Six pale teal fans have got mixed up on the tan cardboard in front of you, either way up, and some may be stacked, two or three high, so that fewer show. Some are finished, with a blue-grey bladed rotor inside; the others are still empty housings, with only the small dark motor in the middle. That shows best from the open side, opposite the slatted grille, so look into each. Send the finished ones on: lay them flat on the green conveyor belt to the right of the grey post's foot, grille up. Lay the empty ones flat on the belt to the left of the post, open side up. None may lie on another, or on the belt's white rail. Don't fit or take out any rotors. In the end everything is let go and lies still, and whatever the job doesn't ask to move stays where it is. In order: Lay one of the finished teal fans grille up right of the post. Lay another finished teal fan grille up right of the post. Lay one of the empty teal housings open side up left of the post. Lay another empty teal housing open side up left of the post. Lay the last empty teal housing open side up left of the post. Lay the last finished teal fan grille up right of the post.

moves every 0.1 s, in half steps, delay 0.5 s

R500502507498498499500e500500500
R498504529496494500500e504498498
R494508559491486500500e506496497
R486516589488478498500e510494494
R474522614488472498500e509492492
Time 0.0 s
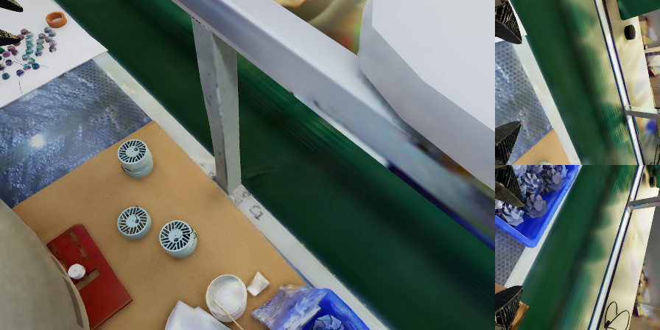C559 R569622210524558578595501470093e474604177 L381624412577560521526501403092e343603316

R454530633485468498500e510492490
R434534644485464498500e510492490
R409538651487460499500e510490490
R382542649489458499500e509490489
R360542641491458500500e506490490
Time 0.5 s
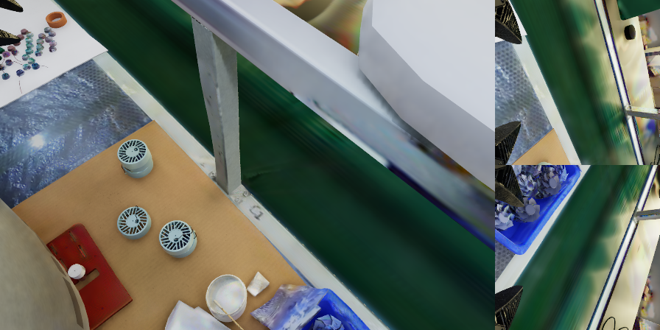C559 R567625226515564576598497483093e475603177 L381624412577560521526501403092e343603316

R341540626494458503500e506490490
R332532609496460502500e506490490
R329524586500464504500e503490490
R332514568500466507500e501490489
R349508547500472507500e502492492
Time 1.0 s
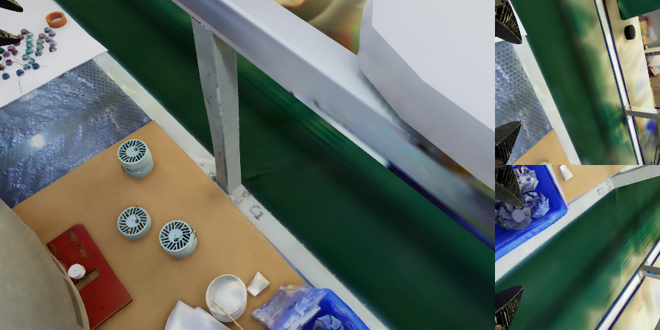C559 R544634263493571570599495516093e478601174 L381624412577560521526501403092e343603316

R373502533501478505500e500492491
R401500520501484505500e500494493
R441500510501490505500e500496496
R476500502e501498498
R494500499
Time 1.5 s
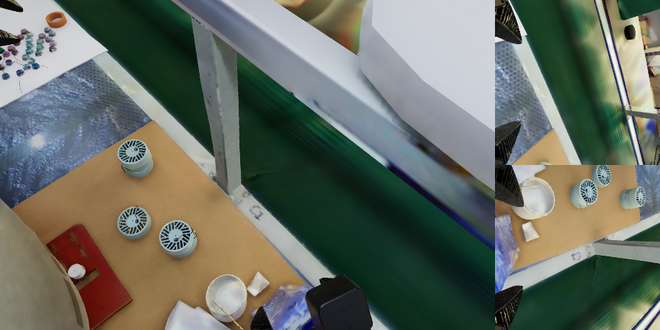C559 R505639284471571564590498544093e479599172 L381624412577560521526501403092e343603316

hold
hold
hold
hold
R497506505e500504504
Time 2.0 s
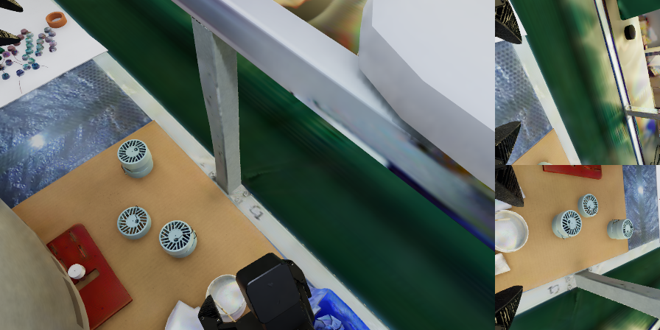C559 R491639286463570562586500551093e479598172 L381624412577560521526501403092e343603316

R486520520501498503500e495516518
R468540539501496505500e488534537
R444554558501492505500e481546554
R420558572501486505500e480550567
R402554580501480505500e482550575
R394548580502476501500e486544577
R397536572503476499500e487536571
R410524557503478499500e490526559
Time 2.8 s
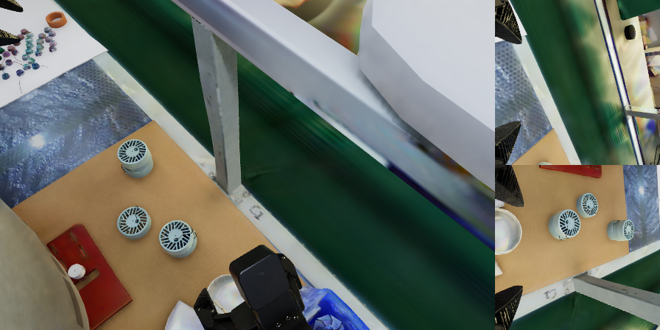C559 R486646293461569561585501553093e477603178 L381624412577560521526501403092e343603316

R442514536503486499500e494516538
R477504517501494498500e498506515
R495502504
hold
hold
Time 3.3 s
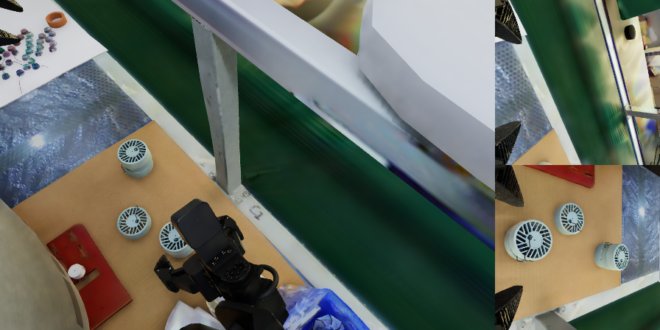C559 R463657311450568554574501568093e473612192 L381624412577560521526501403092e343603316

hold
R499510502
R499522502
R499528502
R498526499
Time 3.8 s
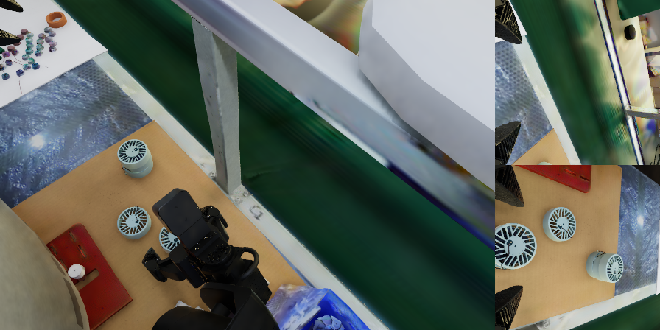C559 R460658312449568553572500569093e472614196 L381624412577560521526501403092e343603316

R498524499499500502484
R498522499499500502484
R500520500500500500486
R502516501500500500493
R501512498
R503504499500500500460
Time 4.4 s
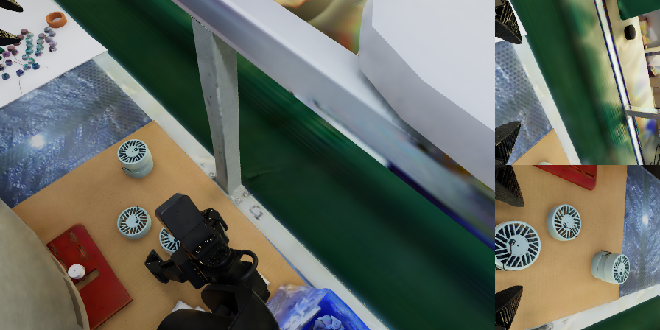C559 R459663313449568553572500570091e472614196 L381624412577560521526501403092e343603316

R502500501500500500460
R500500500500500500460
R500500500500500500460
R500500500500500500460
R500502500500500500460
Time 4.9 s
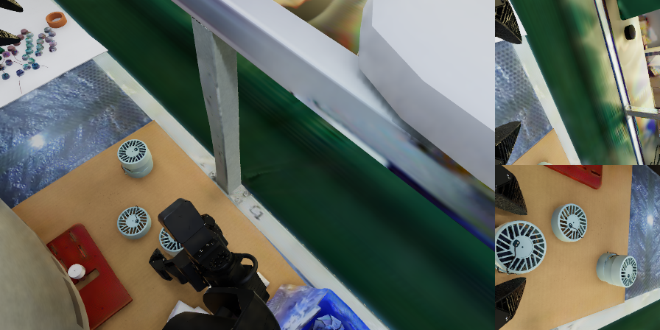C559 R459667313449568552572500570070e472614196 L381624412577560521526501403092e343603316

R500488500
R500476500
R501468503
R502470501
R500474500
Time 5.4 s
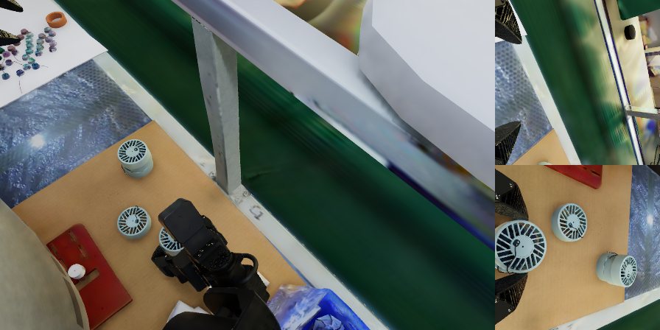C559 R459667313449568553572500570065e472614196 L381624412577560521526501403092e343603316

R500486500
R500496500
hold
hold
R543506525501514498490e501504514
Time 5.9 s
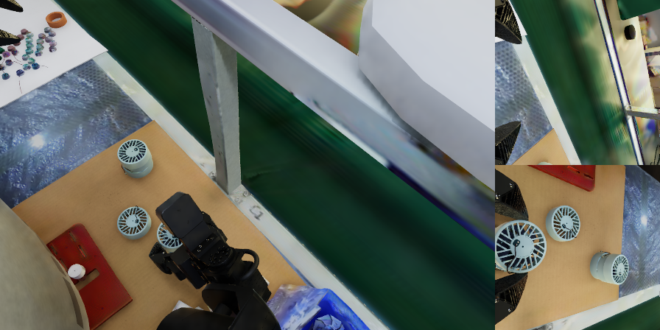C559 R459661313449568553572500570065e472614197 L381624412577560521526501403092e343603316

R653518576501548494490e507514552
R775524611501584494490e515522594
R696512573502556497490e514514568
R699506551503558499490e516508573
R721514545500574507490e513506590
R689508527499562506490e515502578
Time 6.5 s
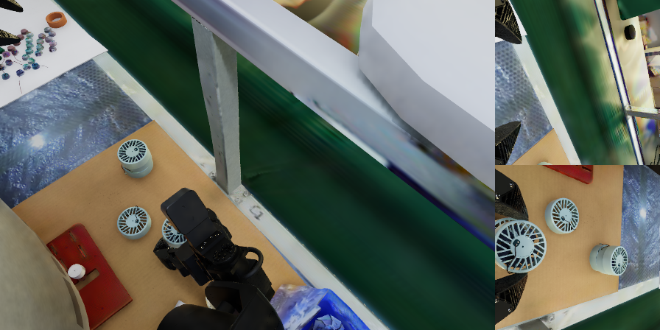C559 R472662319458569559581499558065e473615201 L381624412577560521526501403092e343603316

R574500512502524504490e508500534
R514500503
hold
hold
hold
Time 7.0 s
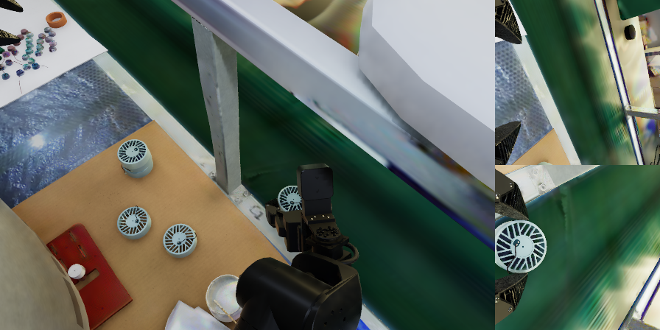C559 R527666334499569572600499502065e476618218 L381624412577560521526501403092e343603316

R498514499
R498526499
R498532499e520496486
R498530499e527494481
R502526497
R497520501
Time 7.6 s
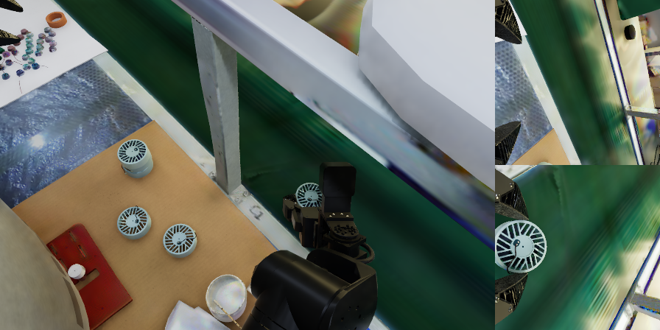C559 R529666334500568573600499500065e477617221 L381624412577560521526501403092e343603316

R499510502498500499514
R499502502500500500512e515496495
R498498503500500500510e516496493
R503500499498500499505
R498496503
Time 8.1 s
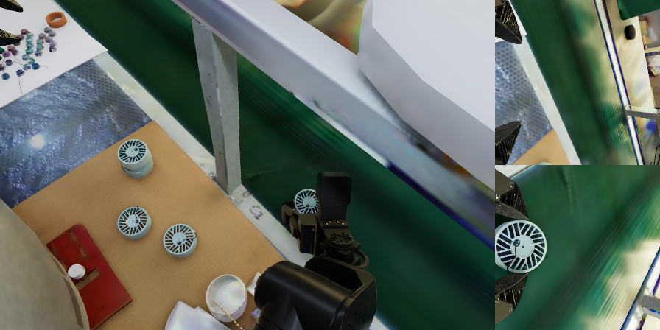C559 R529673334500568573600500500065e480617219 L381624412577560521526501403092e343603316

hold
hold
hold
R500488500500500500516
R500476500500500500516
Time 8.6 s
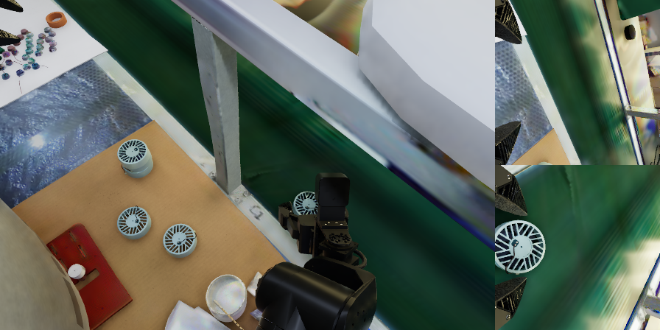C559 R528674334500569573600500500075e481617218 L381624412577560521526501403092e343603316

R502470501500498500513
R502470501501498498506e526494487
R503468499e528492484
R501470498
R501474503
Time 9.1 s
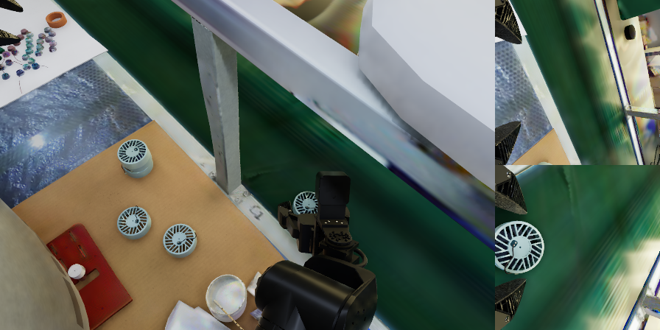C559 R528671334500569573600500500086e482616218 L381624412577560521526501403092e343603316

R499486502
R500496500
hold
hold
R414508497500480512500e493500480
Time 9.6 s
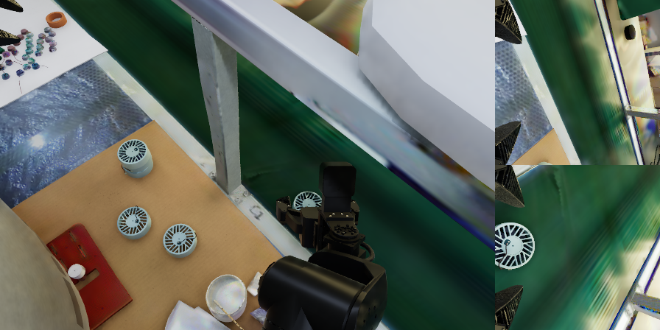C559 R528664334500568573600500500092e486615216 L381624412577560521526501403092e343603316

R213512474506434538500e477498436
R257512474505446531500e476500445
R209496424504438541500e470494432
R218466408507438543500e476490433
R317486433502462529500e480494459
R463498481499492506500
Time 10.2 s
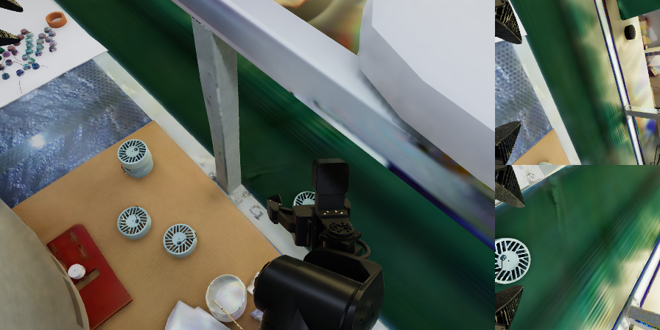C559 R504663334477564573597511521092e485615212 L381624412577560521526501403092e343603316

hold
hold
hold
hold
R491498525505498499500e498506520
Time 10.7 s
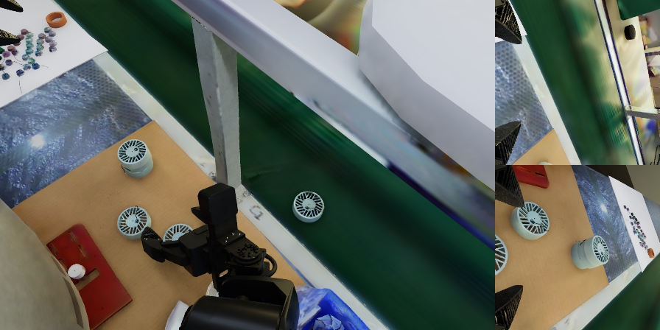C559 R456661320438552559578532554092e480614201 L381624412577560521526501403092e343603316

R460490586517488491500e500516573
R417476649526474483500e503520635
R385458674531462474500e507508674
R383454652529460470500e507490665
R415468597520470477500e505484613
R462488538509486489500e503490548
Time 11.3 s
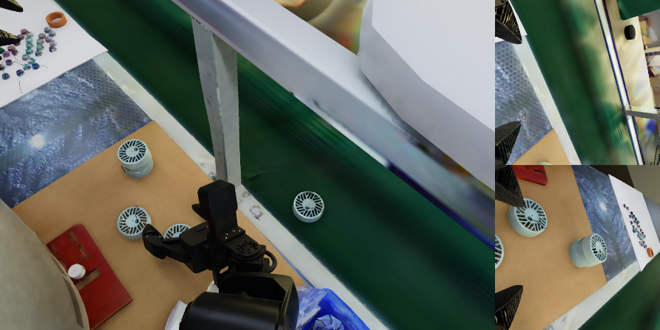C559 R454660327438551560577527557092e480615209 L381624412577560521526501403092e343603316

R494504506
R500504500
hold
hold
hold
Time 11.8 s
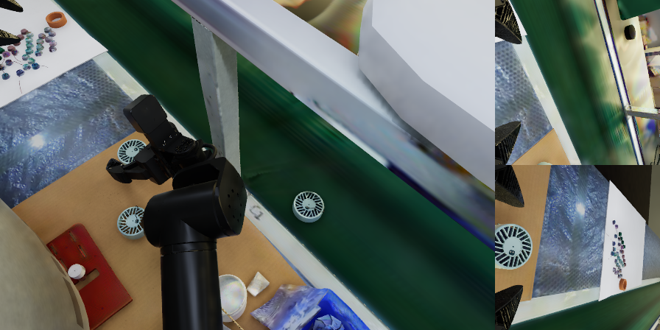C559 R432652357433552553562500578092e480615237 L381624412577560521526501403092e343603316

hold
R499512502
R498524503
R496528502
R495524501e526492508
R495522501500500500484e533490507
R504524498499500497484
R501522498498500499487
R499518497497500501494
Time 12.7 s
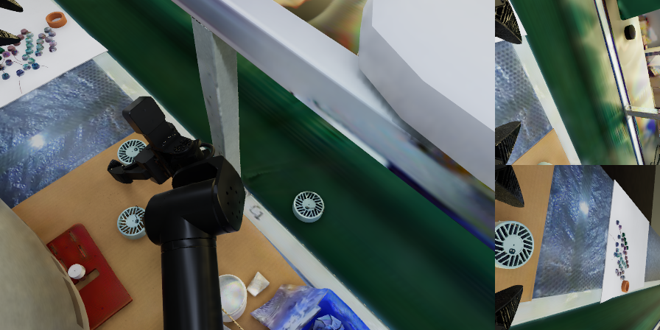C559 R432656358433552553562499578092e481615238 L381624412577560521526501403092e343603316

R498512499e524492507
R497502501500500500460e525492505
R504504498501498498460
R501502498500498500460
R501502498500500500460
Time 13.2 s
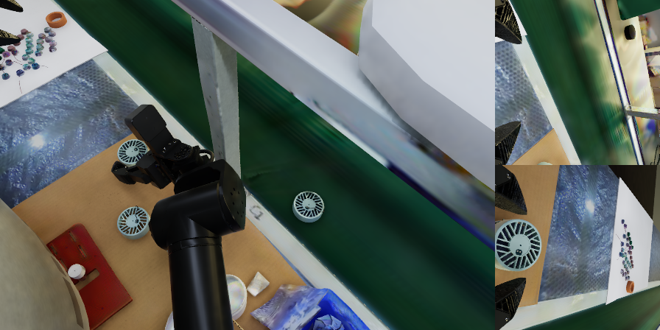C559 R432661358434553553562500578076e485614239 L381624412577560521526501403092e343603316

R501500498500500500460
R499502497500500500460
R498490499
R500476500
R500466500
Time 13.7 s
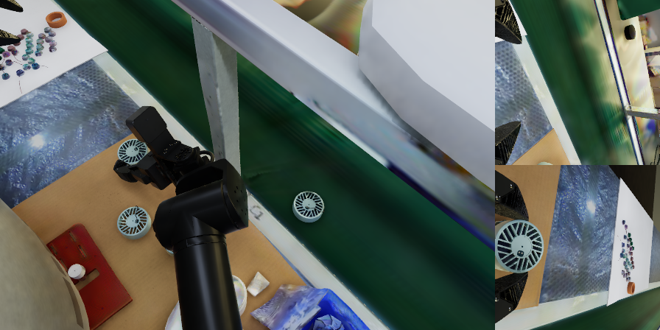C559 R432661358433552553562499578063e487613240 L381624412577560521526501403092e343603316

R503466502
R502472504e528488507
R502484504e527490506
R504496500
hold
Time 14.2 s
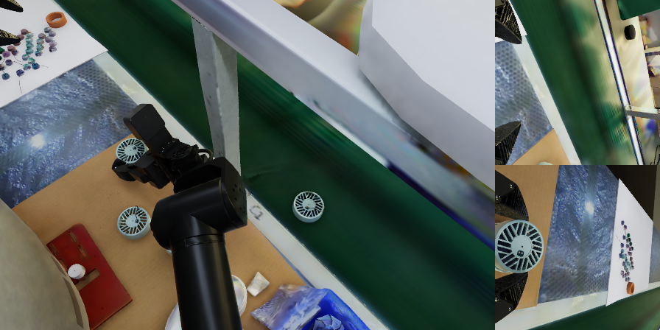C559 R431658358433552553562500578063e488612240 L381624412577560521526501403092e343603316

hold
hold
R513502482495500504490e506502485
R543506433485500519490e519504446
R581506374474502534490e532504396
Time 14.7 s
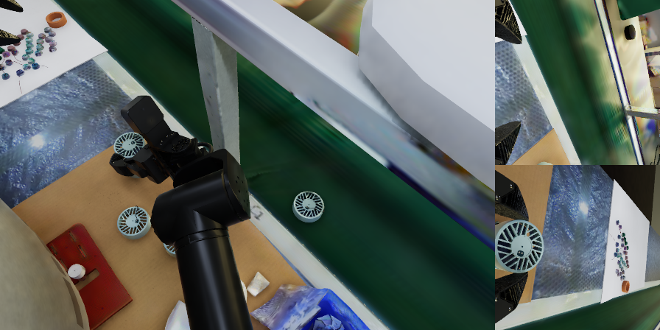C559 R432655358433552553562500578063e492611236 L381624412577560521526501403092e343603316

R607494333471500539490e539494363
R604472322475498536490e537480358
R586462346482496527490e531472377
R553468399491496516490e518476420
R521486459497500505490e505490466
R502496492
R498498499
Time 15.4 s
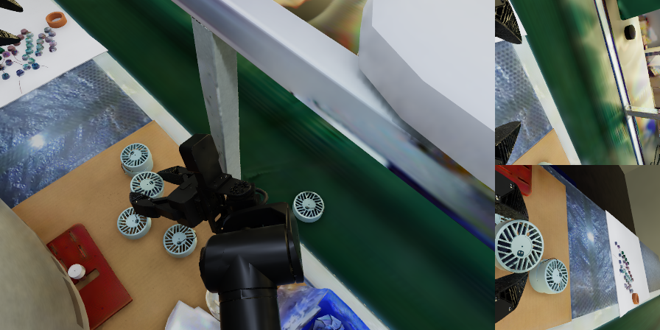C559 R449652325419541541555532577063e498610219 L381624412577560521526501403092e343603316

hold
hold
R524508514501506498490e501500503
R589530546504522489490e505500507
R675552581508544474490e508498514
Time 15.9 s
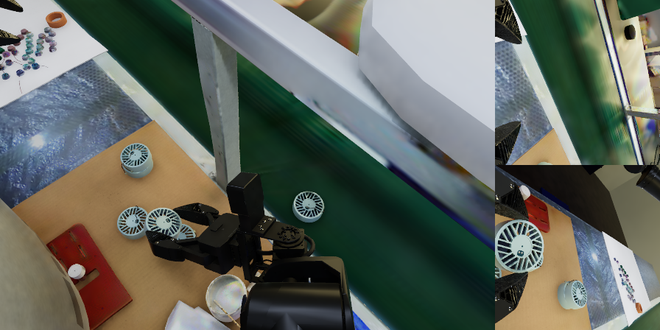C559 R456648312416537538552539576063e502607205 L381624412577560521526501403092e343603316

R750560590509560464490e513496517
R793556575508568461490e514496520
R804544545509568464490e515496522
R779530512508562470490e514496520
R723520489504550477490e512496516
R635510485502530485490e506498510
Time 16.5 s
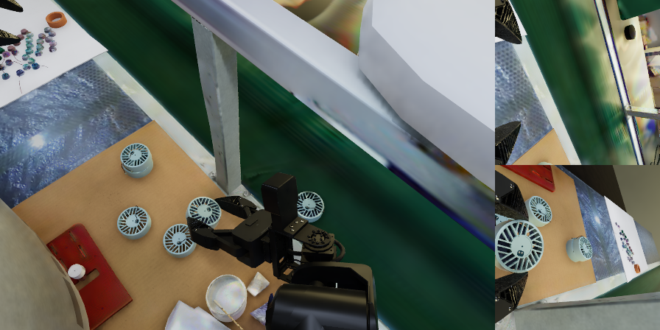C559 R487658326436547561576525560063e503607207 L381624412577560521526501403092e343603316

R553500496501512494490e501500505
R511498501
R501498503
hold
hold
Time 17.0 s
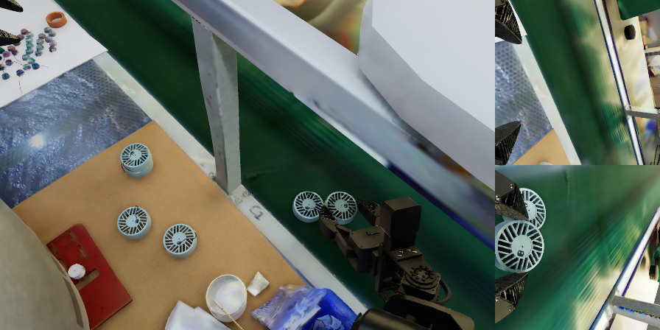C559 R548666329485554583598500518063e506606211 L381624412577560521526501403092e343603316

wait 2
R501510503
R501524503
R498532499
R497530498
R498526499
R497522501
R497514501500500500514
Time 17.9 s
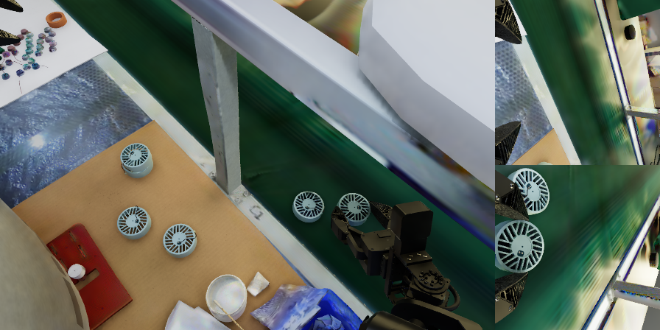C559 R550667329486553583599500517063e506606212 L381624412577560521526501403092e343603316

R497504501500500500514
R499500502500500500512
R498502499500500500506
hold
hold
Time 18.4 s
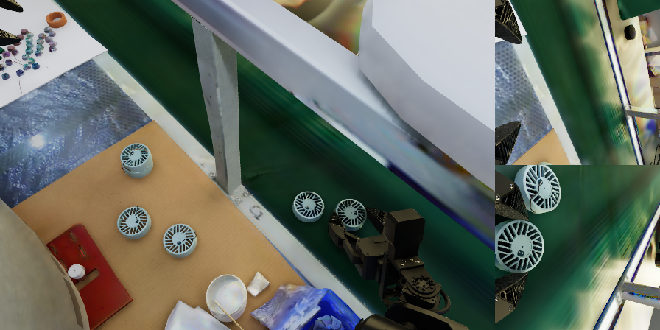C559 R549673329486553583599500516063e505607214 L381624412577560521526501403092e343603316

hold
hold
R500490500500500500516
R500476500500500500516
R502466501500500500513
